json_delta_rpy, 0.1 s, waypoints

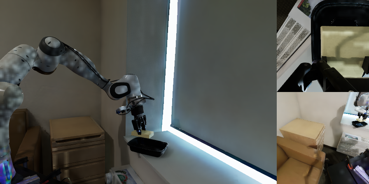R 584 -361 145, -2 -26 -96, 100 3 -3, 60. Camera -371 -820 530, 88 45 -13, 46 -89 2

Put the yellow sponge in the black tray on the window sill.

{"arm": {"position": {"x": 11.9, "y": -30.6, "z": -5.2}, "rotation": {"roll": 0.5, "pitch": -1.3, "yaw": -1.9}, "grip": 0.22}}
